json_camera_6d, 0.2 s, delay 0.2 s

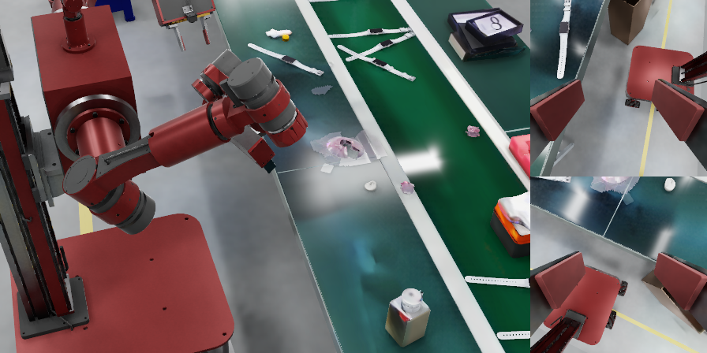R -14 -44 1695, 37 44 82, 62 54 -57, 73. L -198 -376 2059, 26 95 19, -89 31 -33, 70. Base. Head 9 41. Camera 1260, 0 -73 -68
{"right": {"position": [-0.014, -0.044, 1.695], "rotation": [0.690, -0.720, 0.068, 0.619, 0.539, -0.571], "gripper": 0.073}, "left": {"position": [-0.198, -0.376, 2.059], "rotation": [0.376, 0.086, -0.923, -0.889, 0.315, -0.333], "gripper": 0.070}, "base": [0.000, 0.000, 0.000], "head": [0.148, 0.720]}

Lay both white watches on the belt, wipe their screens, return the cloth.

{"right": {"position": [-0.014, -0.044, 1.695], "rotation": [0.690, -0.721, 0.070, 0.620, 0.538, -0.571], "gripper": 0.072}, "left": {"position": [-0.198, -0.375, 2.059], "rotation": [0.379, 0.086, -0.922, -0.888, 0.315, -0.335], "gripper": 0.070}, "base": [0.017, -0.011, 0.003], "head": [0.148, 0.720]}
